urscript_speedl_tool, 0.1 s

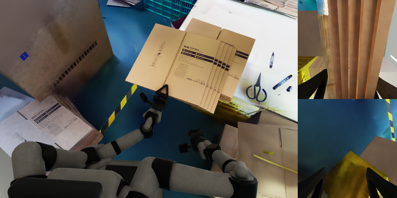R 204 1073 298, -22 82 53, -30 -58 76, 57. L 62 913 505, 40 0 92, 1 -100 0, 54. Camera 1415, -3 90 44, 100 3 0

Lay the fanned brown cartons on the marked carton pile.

speedl(in_tool([0.000, 0.000, 0.000, 0.00, 0.00, 0.00]), a=5) # right
rq_move(92) # right
speedl(in_tool([0.006, 0.000, 0.011, 0.03, 0.01, 0.03]), a=5) # left
rq_move(218) # left
